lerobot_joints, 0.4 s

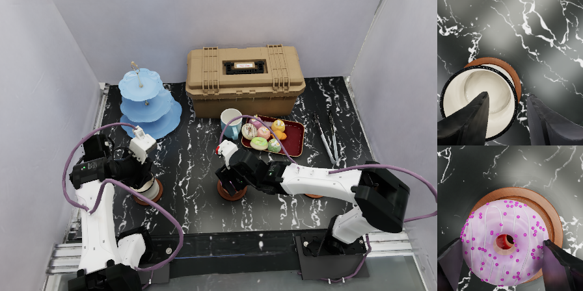R joints 60 88 50 -8 8 11, 216 14 87, 48 51 -71, 71 -70 -2, 60. L joints 16 55 54 -63 38 51, 206 275 184, 50 -49 -71, -70 -71 0, 32. Camera -163 50 934, 52 0 -86, -4 -100 -2
{"right_j1.pos": 59.8, "right_j2.pos": 88.0, "right_j3.pos": 49.7, "right_j4.pos": -7.8, "right_j5.pos": 8.4, "right_j6.pos": 10.7, "right_grip.pos": 67, "left_j1.pos": 15.8, "left_j2.pos": 54.7, "left_j3.pos": 53.7, "left_j4.pos": -63.2, "left_j5.pos": 37.8, "left_j6.pos": 50.9, "left_grip.pos": 35}

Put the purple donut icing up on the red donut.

{"right_j1.pos": 59.7, "right_j2.pos": 88.4, "right_j3.pos": 47.3, "right_j4.pos": -5.1, "right_j5.pos": 9.9, "right_j6.pos": 11.1, "right_grip.pos": 51, "left_j1.pos": 15.8, "left_j2.pos": 54.7, "left_j3.pos": 53.7, "left_j4.pos": -63.2, "left_j5.pos": 37.8, "left_j6.pos": 50.9, "left_grip.pos": 35}
